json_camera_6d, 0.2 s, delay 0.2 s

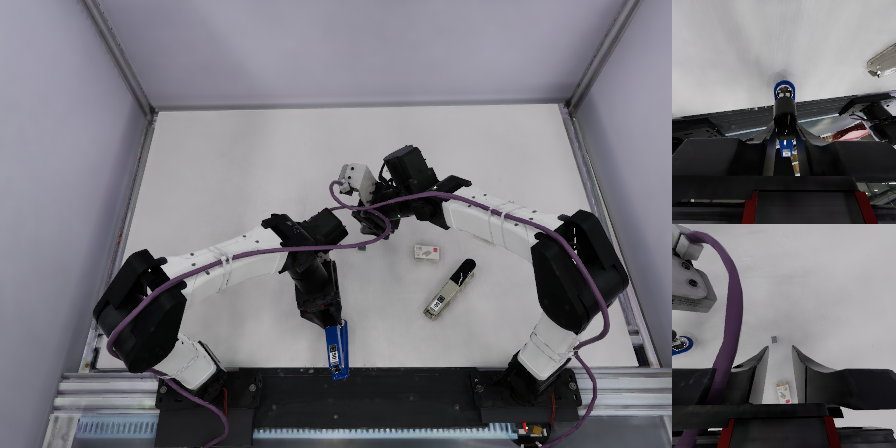R 64 -6 979, -65 13 75, 29 -87 41, 39. L -10 184 901, 30 58 76, 95 -28 -16, 28. Camera 963, -3 -49 -87
{"right": {"position": [0.064, -0.006, 0.979], "rotation": [-0.698, -0.482, -0.529, 0.291, -0.866, 0.406], "gripper": 0.039}, "left": {"position": [-0.010, 0.184, 0.901], "rotation": [-0.119, -0.763, 0.635, 0.946, -0.282, -0.161], "gripper": 0.028}}

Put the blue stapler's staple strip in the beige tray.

{"right": {"position": [0.068, 0.032, 1.015], "rotation": [-0.810, -0.457, -0.367, 0.261, -0.843, 0.471], "gripper": 0.038}, "left": {"position": [-0.017, 0.192, 0.931], "rotation": [-0.141, -0.946, 0.293, 0.989, -0.146, 0.006], "gripper": 0.000}}
